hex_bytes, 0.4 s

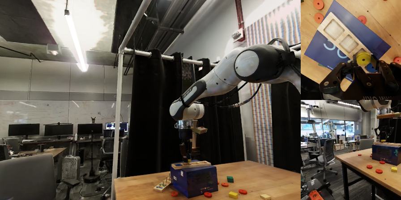R 198 211 850, 1 100 0, -54 1 -84, 37. Camera 370, 0 -15 99, 100 3 0

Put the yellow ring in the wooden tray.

81A7EA864800800800FF5
